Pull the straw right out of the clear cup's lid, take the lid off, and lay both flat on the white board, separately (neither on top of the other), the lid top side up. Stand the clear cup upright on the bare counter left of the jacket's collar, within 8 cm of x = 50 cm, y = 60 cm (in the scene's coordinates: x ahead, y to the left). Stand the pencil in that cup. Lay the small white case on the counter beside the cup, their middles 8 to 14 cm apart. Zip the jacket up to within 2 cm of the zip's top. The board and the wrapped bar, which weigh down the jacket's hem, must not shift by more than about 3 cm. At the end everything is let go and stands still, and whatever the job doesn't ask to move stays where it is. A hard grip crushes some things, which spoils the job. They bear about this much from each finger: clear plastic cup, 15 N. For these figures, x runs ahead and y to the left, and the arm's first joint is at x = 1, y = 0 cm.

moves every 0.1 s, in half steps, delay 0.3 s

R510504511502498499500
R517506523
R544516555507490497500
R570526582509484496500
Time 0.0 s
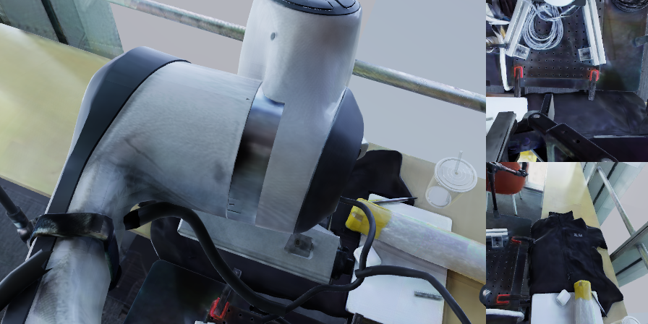C558 R505646300491598483405496531090e481582197

R600534614513480494500
R619540634513476494500
R631544646513474494500
R637546650513472494500
R644550642513472494500
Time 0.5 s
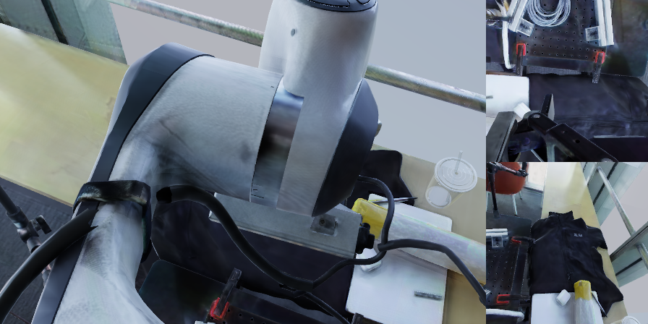C558 R514650311494599489403497524090e484579204

R650552635514470496500
R659556622514470496500
R667558614514468498500
R673562604513468498500
R673566600513466500500
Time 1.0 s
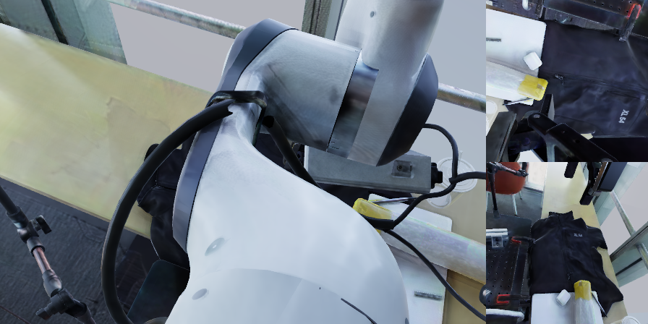C558 R537660336498600500400498507090e494572226

R672570598514466502500
R674572597517466503500
R677574598517466503500
R679574597517466503500
R679574599516466501500
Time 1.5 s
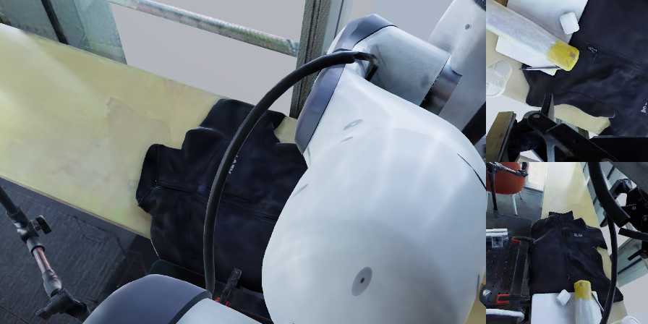C558 R567672352497600509401498487090e505573249

R681576602516466501500
R672582602516466501500
R662588600514466502500
R632600592511466504500
R607608586507468506500
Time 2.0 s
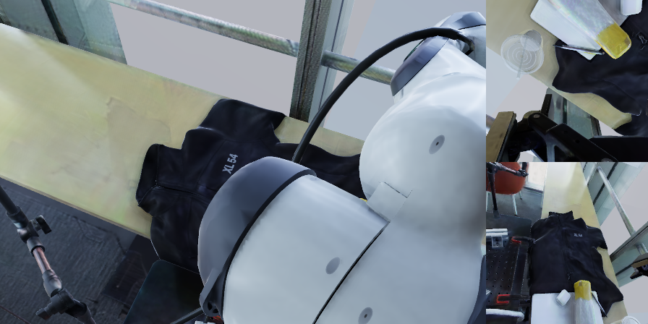C558 R597686366493598519405499468090e521585272

R574592573504476505500
R552570559504482505500
R531536543504488505500
R518510529504492505500
R509492520504494505500
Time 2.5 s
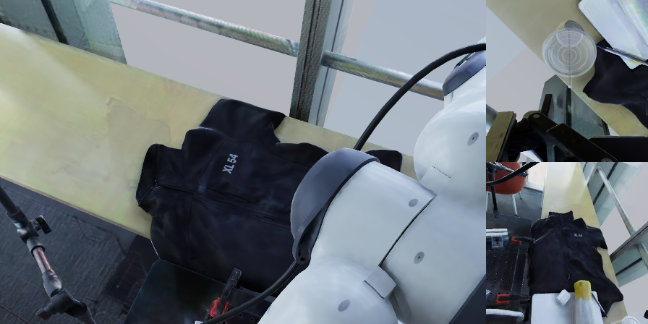C558 R618705378489597521412500452090e538605287

R506488513504496505500
R502490508504496505500
R501494506
R500498504
hold
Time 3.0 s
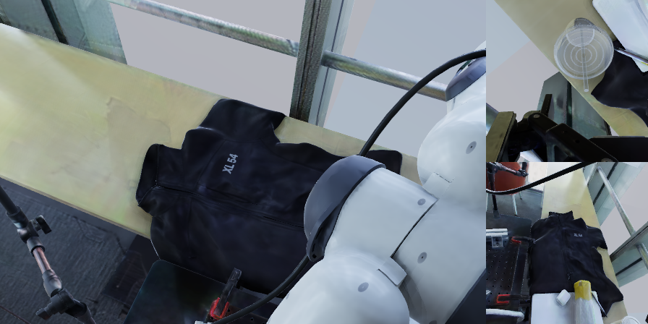C558 R621708382488597521414501449090e542613290

hold
hold
hold
hold
hold
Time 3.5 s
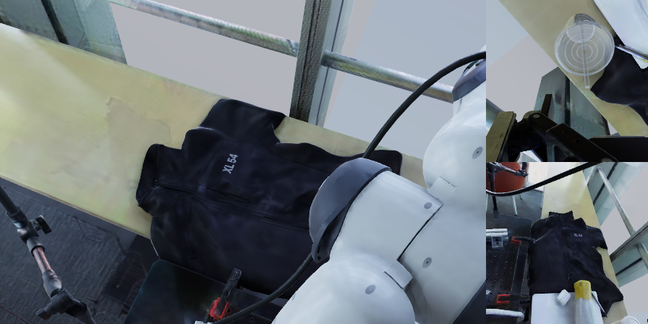C558 R621708382486596522415500448090e543614290

hold
R500506500499502498460
R501514502499502498460
R501538506499502498460
R502558513499504498460
R502576519499504498463
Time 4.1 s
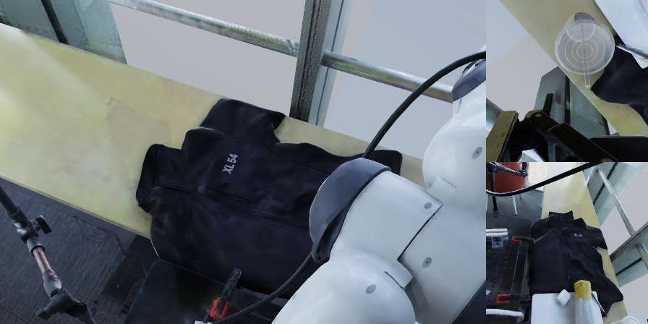C558 R621708383486596523415500448083e543614290

R505586524501504497472
R506584526500504496482
R505578529502504495491
R506560526502504495500
R506546522502504495500
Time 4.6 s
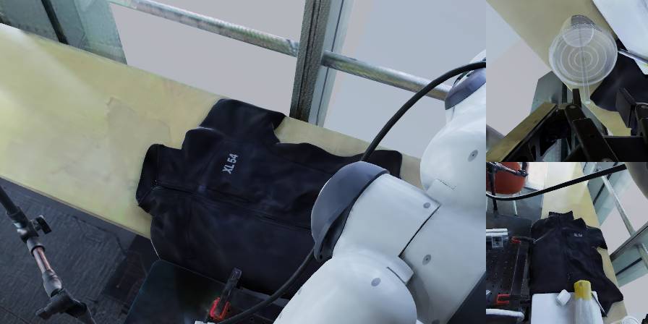C558 R620718383484596521415498448036e544619292

R507524519502504495500
R509510514502504495500
R508502512502504495500
R507500510502504495500
R507502510502504495500
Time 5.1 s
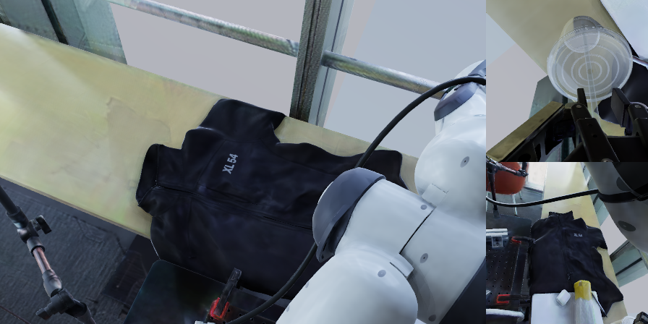C558 R619729386485597521415498448031e546625294

R506502508503504496500
R503504507501504497468
R502504504499504498468
R500502500499504498470
R500502500499502498480
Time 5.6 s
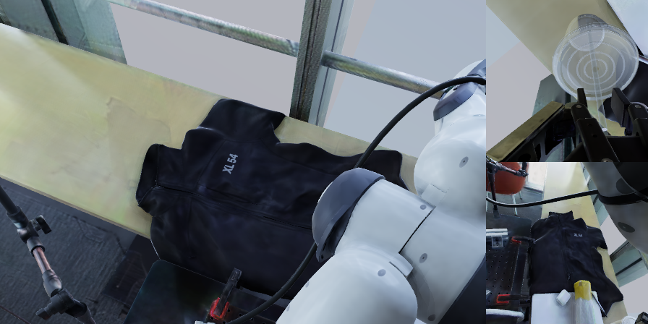C558 R620728387486596522414500449030e546626294

R500500496498500501490
R499500494498500501494
R501500493498500501494
R501500493498500501494
R501500493
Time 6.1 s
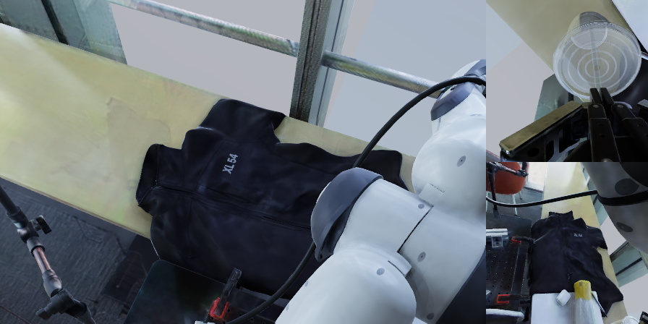C558 R620729388487596523413500450006e545626295

R499500494
R499500494
R498500496
R498500496
R498500496
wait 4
R499490498
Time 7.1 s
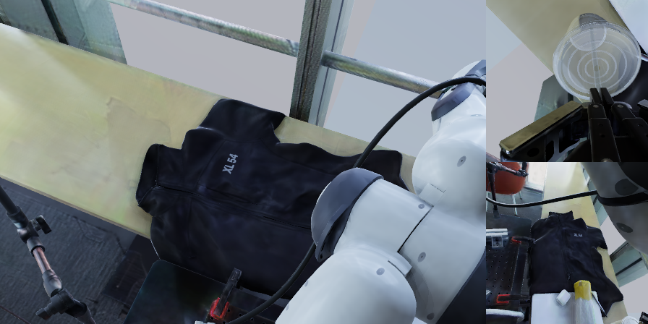C558 R620729387487597523413500450006e545626295

R500480500
R500450500
R500422500
R494390501
R487370502
R450376506500498500494
R411390509500496500494
R362414512500494500494
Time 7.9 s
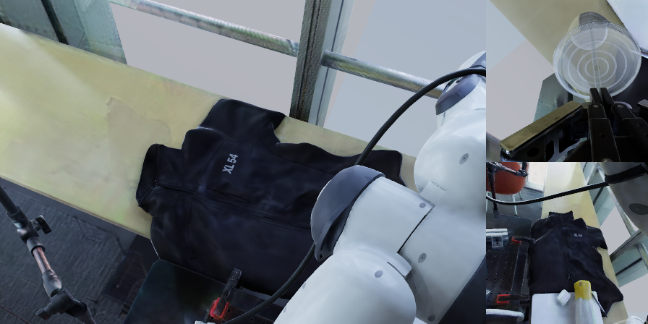C558 R620720387487597522413499450006e544622294

R324432512498492501494
R304446511499492498494
R296454508501492497494
R291466503503492496494
R287474499503492496494
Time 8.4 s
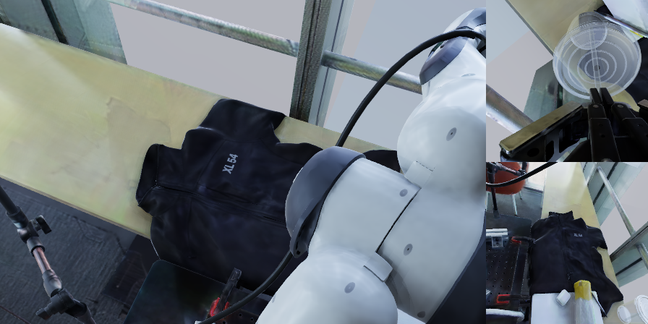C558 R604703392485596521415498447006e535608291

R286482497503492496494
R286486497503490496494
R287488499505490496494
R291488502505490496494
R293488503505492496494
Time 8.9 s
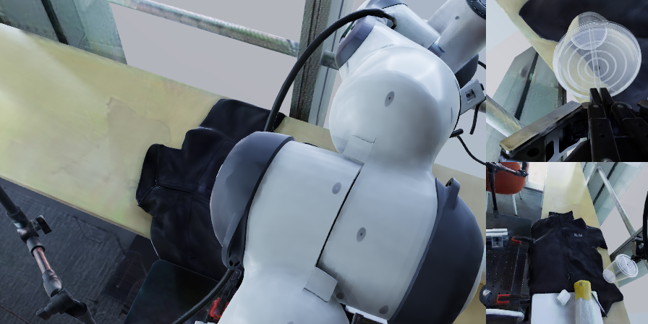C558 R566699397483597519419497442006e520594287

R295488506505492496494
R299488509505492496494
R301490514506492495494
R305492517506492495494
R308494520507492497494
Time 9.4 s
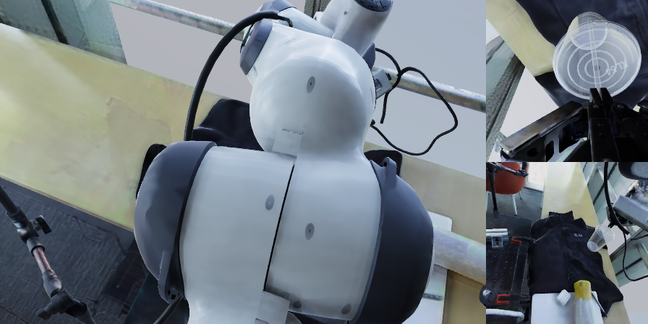C558 R525699400481597517423497436006e507588284

R311496525505492497494
R313500531505492497494
R315506539505492497494
R314510550506492499494
R313514558506492499494
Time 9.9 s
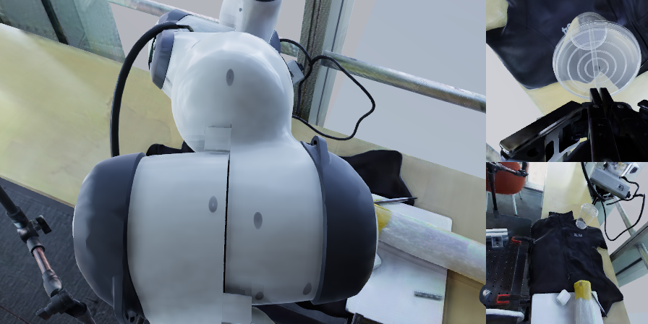C558 R487699403481597516428497431006e498587284

R312516565507492501494
R310516566507492501494
R306516567507492501494
R318524564505494502494
R327530560503494501494
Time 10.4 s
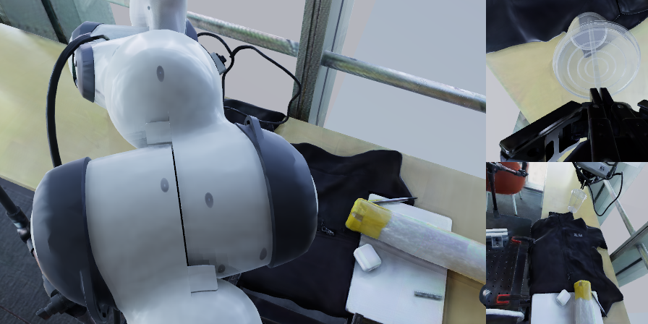C558 R452701407481597515432498427006e488592289

R366554552
R399572548
R436592542
R455602537
R467596533
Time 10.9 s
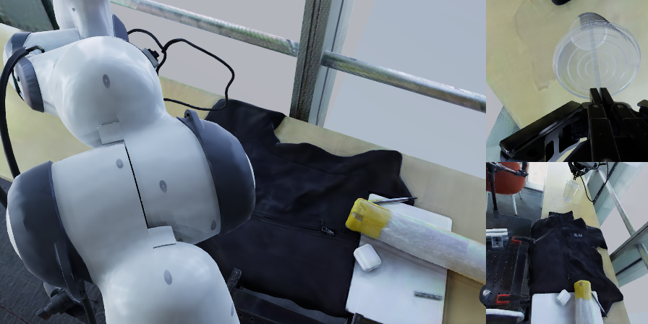C558 R421706413481597516435500424006e477604298

R469586532507500501494
R472562529508500503494
R475544527508500503494
R478522524508500503494
R482506522507500501494
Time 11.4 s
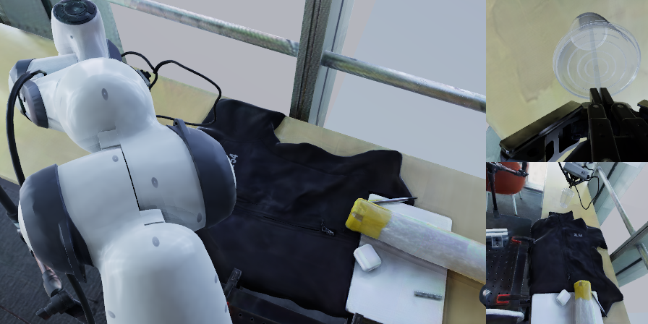C558 R416725415481597513436498423006e473616305

R483498519507500501494
R484496517505500502494
R486500513
R486500513
R488500512
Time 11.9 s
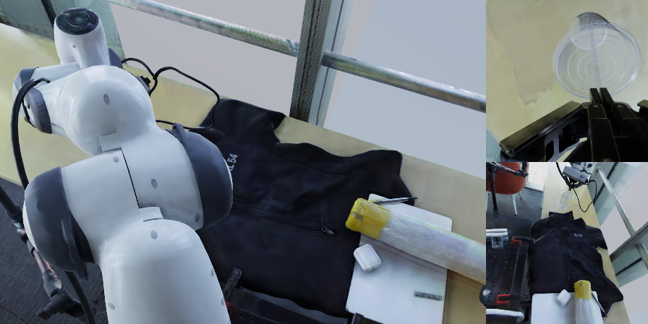C558 R415729416481597514436499423006e472620306

R489500510
R494500507
hold
hold
hold
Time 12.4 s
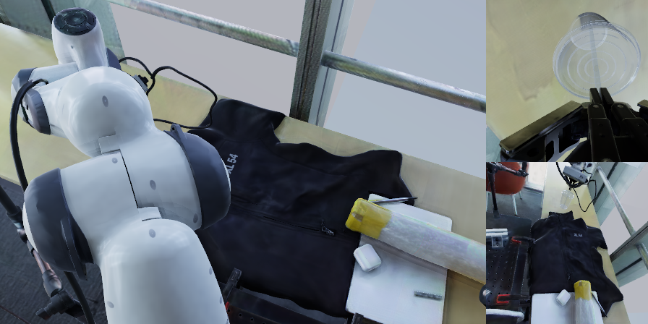C558 R413729418480597516436499423006e471621307

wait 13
R501504497
R501508497
R500508496505500506494
R502508495510500511494
R503506492515498517494
R505504482514498520494
R510506473513496523494
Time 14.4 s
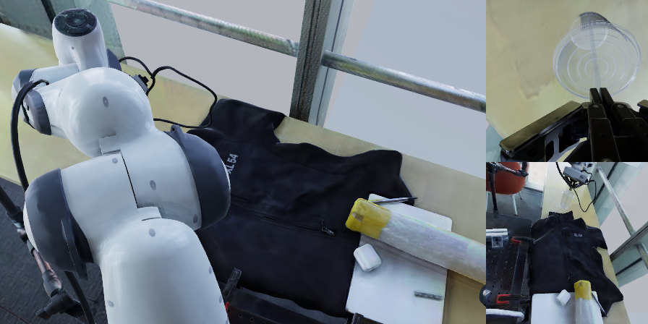C558 R413729419479596518435501424006e472621307

R511508468513496523494
R511508466513496523494
R511510466514496520494
R511498466509496514494
R510486469503496507494
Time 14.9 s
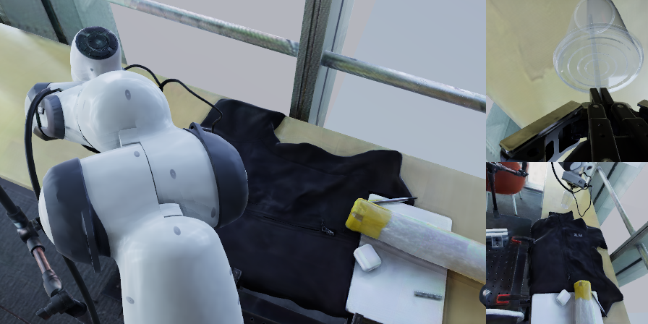C558 R413728421468590529434501424006e477619307

R507472472
R504460476
R503448479
R503440479
R505422478
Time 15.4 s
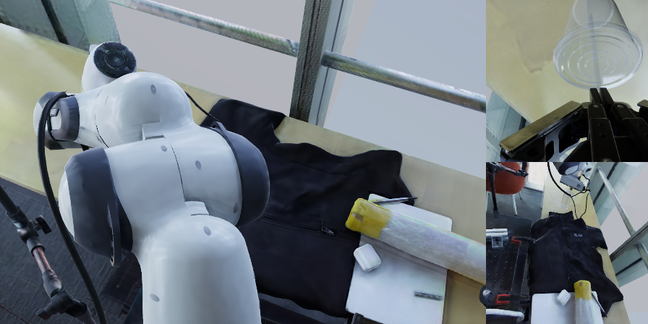C558 R414727419462586534435501424006e482616307

R507408477494496501494
R508396474494498501494
R508390474494498501494
R507390472494498501494
R506392471492500502494
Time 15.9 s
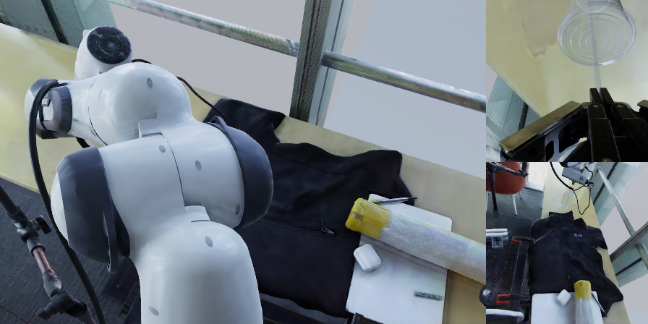C558 R413715420461585536435502424006e483610304

R506424471492500502494
R506456471492500502494
R504484471494500501494
R503500474494500501494
R502502477494500501494
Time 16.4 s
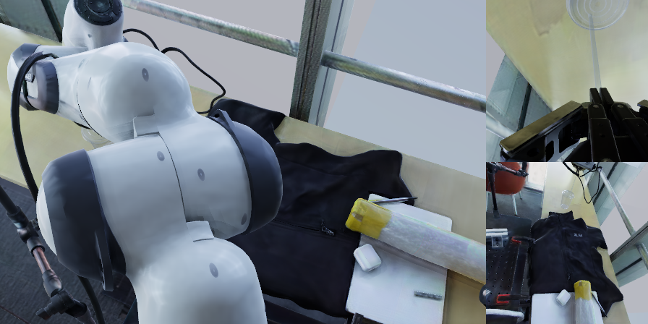C558 R414697420461585536436503423006e484602298

R503498479494500501494
R502494481
R502492486
R502492490
R500496496
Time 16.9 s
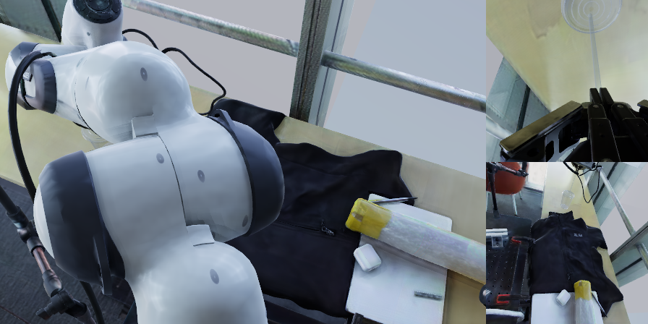C558 R414697418461586534436501423006e484600297

hold
hold
R500504504
R500502504
R500502504
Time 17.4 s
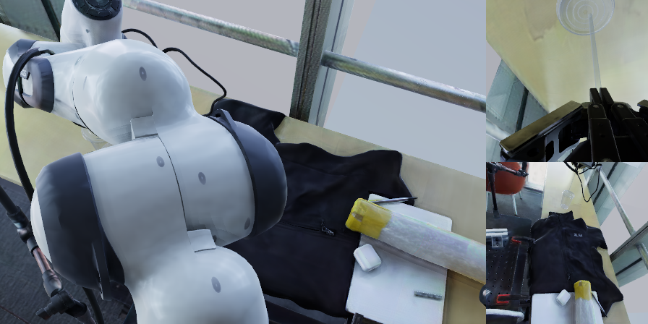C558 R414695416461586533436500423006e485599296

R498502505
R498502505
R497502504
R497502504
R497502504
R497502504
R497502504
R497502504
R497502504
R497502504
R498500505
R498500505
R498498505
R498498505
R497498504
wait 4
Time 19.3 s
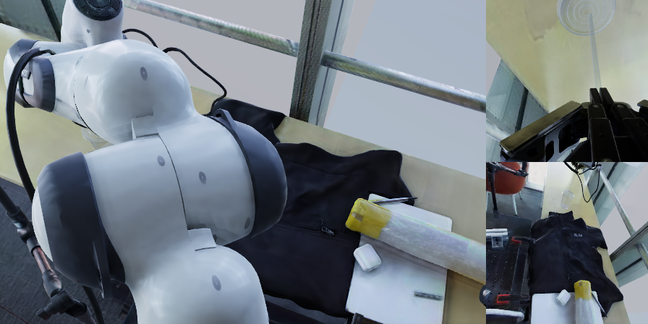C558 R414695417461586533436500423006e485599296

hold
R514502493
R526502485498498496494
R565504465493498490494
R601506443489496485494
R643506415483494477494
R672500392480492472494
R689496375478490468494
R696494367480490467494
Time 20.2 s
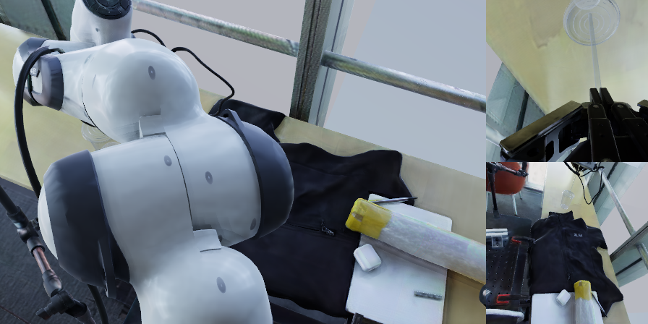C558 R421697416463588530437500422006e487598295

R699496364479490466494
R698498362479492466494
R696502363479492466494
R694502364481492465494
R690508364481490465494
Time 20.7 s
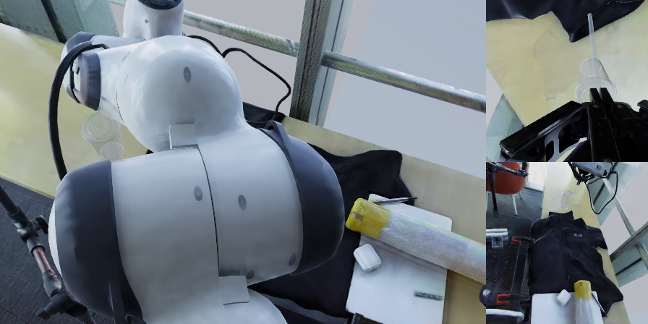C558 R452699401475595517442499418006e494588285

R686512365482490466494
R682520365482490466494
R677526365485490467494
R673534365485490467494
R668540365485490469494
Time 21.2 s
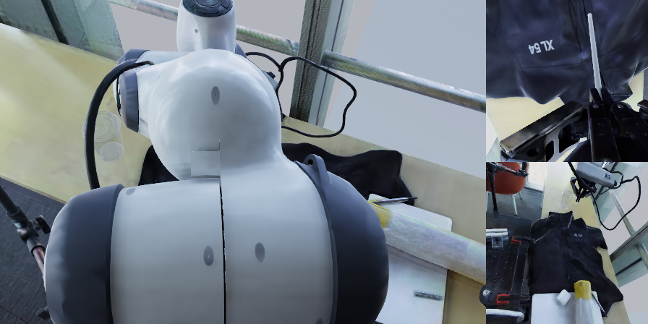C558 R485702382493600504448500415006e498581274

R665546367487490468494
R663550372488490470494
R660554376491490471494
R657554377491490471494
R653556379493490472494
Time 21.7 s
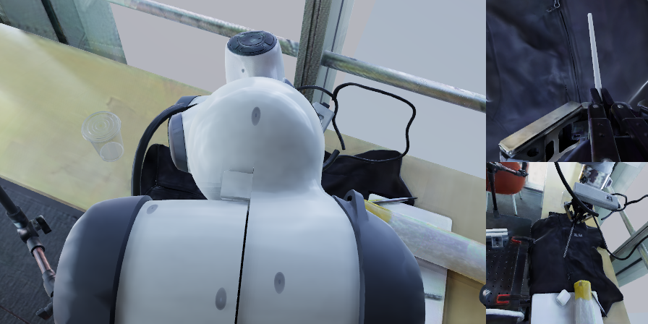C558 R517711362512599492454499411006e501578269

R648558383493490472494
R637560391494492474494
R627562400493494477494
R603554418496496482494
R585546431498498486494
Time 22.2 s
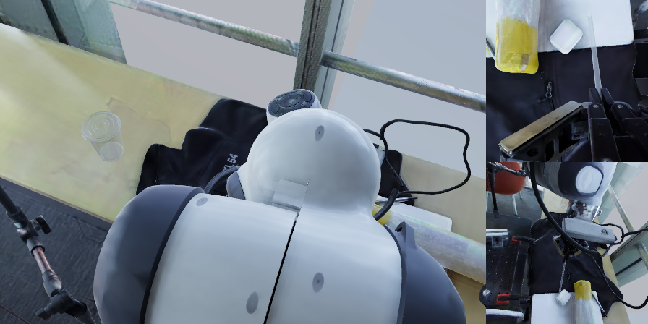C558 R548722341532594485461499408006e507579268

R557534451502498490494
R537522465503500492494
R517512479505502496494
R503504488505502497494
R499500494506502499494
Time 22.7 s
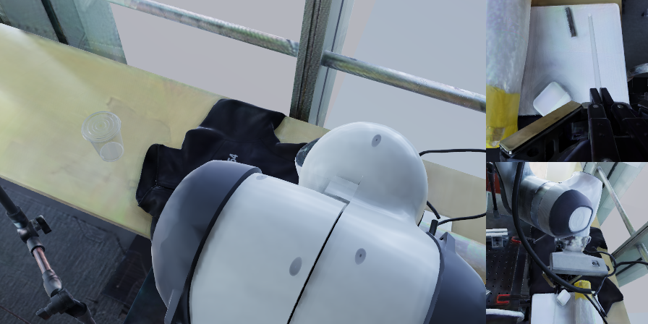C558 R567731327543589482465498406006e513582272

R497500495506502499494
R497500495506502499494
R497500495506502499494
R497500493
R498500490
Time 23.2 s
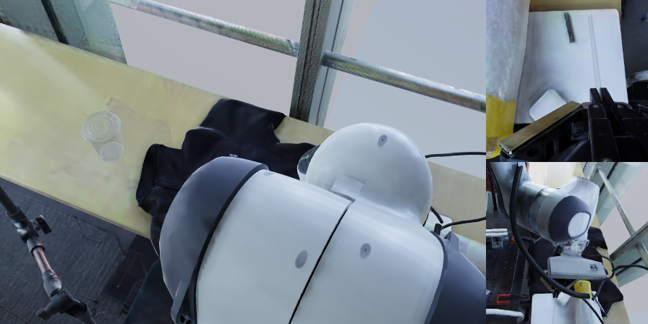C558 R569732326544588482465498406006e514582273

R497498493
R497494495
R499492498
R500492500
R500492500
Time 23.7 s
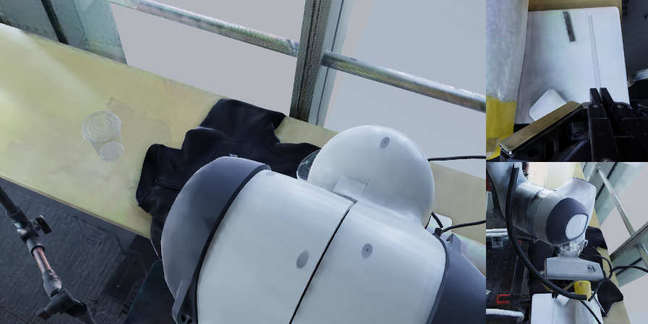C558 R568733326544588483465500407006e514582272

R499494498
R499496498
hold
hold
hold
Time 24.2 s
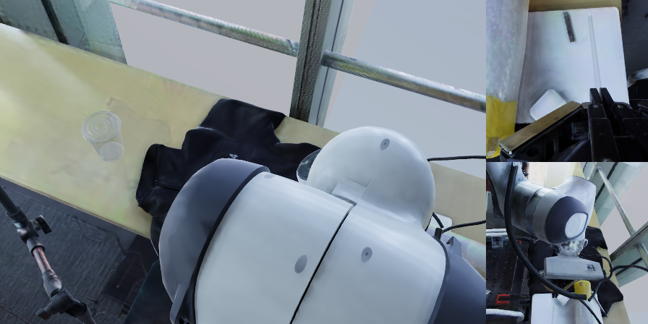C558 R568732326544588484464500407006e514582272

hold
R506508493
R510514484498496501494
R520532464496494502494
R529550449495490503494
R520568457495492503494
R509580472497496504494
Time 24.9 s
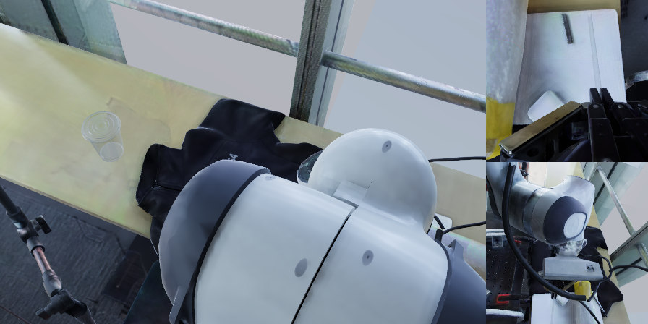C558 R569732324544588484466500406006e514582272

R493588494
R486592509
R492584519
R498576523
R502568523
